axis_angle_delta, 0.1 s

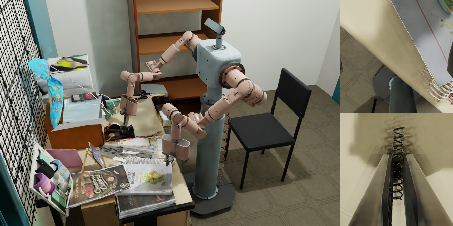R 561 -215 16, 24 11 -96, 40 -92 -1, 7. L 434 413 119, 2 1 -100, 64 -77 0, 82. Camera 875 1533 1292, -28 -77 -56, -94 34 0

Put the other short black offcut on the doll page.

right position: 0.0 0.0 0.8; gripper: 0.2
left rotation: 0.24 -0.96 -0.12 0.1
